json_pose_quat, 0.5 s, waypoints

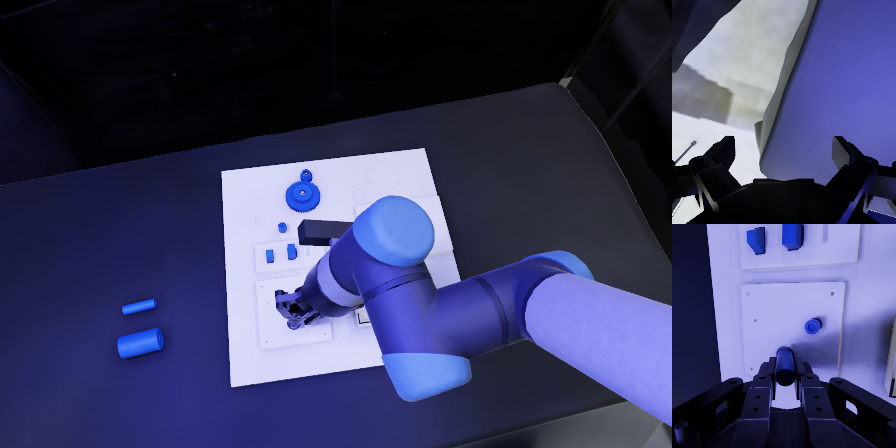R 341 -2 56, 5 37 -93, -11 -92 -38, 15. L 277 571 152, 0 0 -100, 30 -95 0, 85. Camera 146 8 748, 43 -12 -90, -26 -97 1
{"right": {"position": [0.341, -0.002, 0.056], "rotation": [0.192, -0.980, 0.058, -0.014], "gripper": 0.015}, "left": {"position": [0.277, 0.571, 0.152], "rotation": [0.001, -0.988, -0.154, 0.002], "gripper": 0.085}}

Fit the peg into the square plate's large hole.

{"right": {"position": [0.341, 0.006, 0.055], "rotation": [0.072, -0.996, 0.059, -0.007], "gripper": 0.000}}
